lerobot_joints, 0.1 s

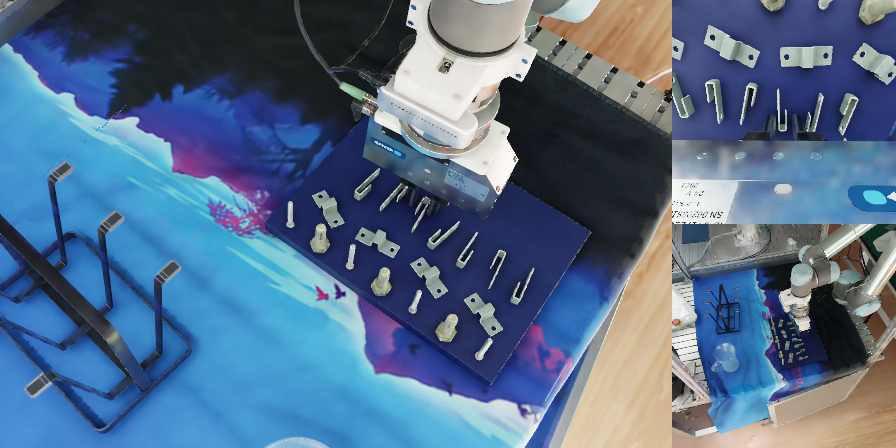R joints 16 -104 130 -117 -90 5, 300 205 34, 0 0 -100, 21 -98 0, 18. Camera 704 390 725, -39 -30 -87, -68 73 5
{"j1.pos": 16.0, "j2.pos": -103.6, "j3.pos": 130.3, "j4.pos": -116.5, "j5.pos": -89.6, "j6.pos": 5.2, "grip.pos": 17}

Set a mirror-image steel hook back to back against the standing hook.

{"j1.pos": 16.0, "j2.pos": -103.4, "j3.pos": 130.5, "j4.pos": -116.9, "j5.pos": -89.6, "j6.pos": 4.9, "grip.pos": 0}
